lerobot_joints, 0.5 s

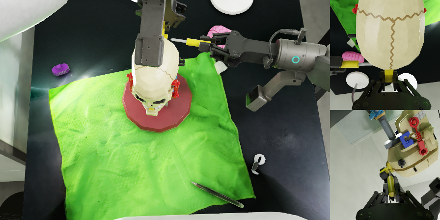R joints 65 50 -102 -76 -81 13 -57, 452 -66 222, 18 98 2, -87 16 46, 12. L joints -112 4 126 -64 -9 -48 -58, 490 15 232, 6 -2 -100, 18 98 -1, 14. Camera 105 19 891, 30 -1 -95, -3 -100 0
{"right_j1.pos": 65.1, "right_j2.pos": 50.3, "right_j3.pos": -102.5, "right_j4.pos": -76.5, "right_j5.pos": -81.3, "right_j6.pos": 12.9, "right_j7.pos": -57.1, "right_grip.pos": 17, "left_j1.pos": -111.6, "left_j2.pos": 3.8, "left_j3.pos": 125.7, "left_j4.pos": -64.5, "left_j5.pos": -9.1, "left_j6.pos": -48.0, "left_j7.pos": -58.2, "left_grip.pos": 19}

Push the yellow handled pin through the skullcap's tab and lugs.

{"right_j1.pos": 65.1, "right_j2.pos": 50.1, "right_j3.pos": -102.4, "right_j4.pos": -76.2, "right_j5.pos": -81.2, "right_j6.pos": 12.9, "right_j7.pos": -57.1, "right_grip.pos": 0, "left_j1.pos": -109.9, "left_j2.pos": 4.5, "left_j3.pos": 123.9, "left_j4.pos": -64.4, "left_j5.pos": -7.6, "left_j6.pos": -47.7, "left_j7.pos": -59.4, "left_grip.pos": 0}
